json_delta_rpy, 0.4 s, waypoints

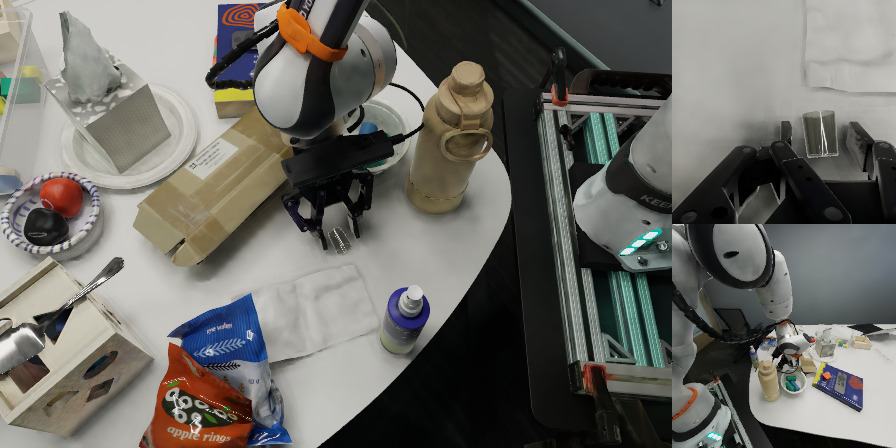R 413 61 18, -25 49 -84, 89 45 -1, 48. Camera 385 403 727, 4 -46 -89, -99 -10 0

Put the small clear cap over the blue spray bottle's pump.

{"arm": {"position": {"x": 4.4, "y": -0.1, "z": 1.2}, "rotation": {"roll": 1.8, "pitch": 0.3, "yaw": 0.6}}}
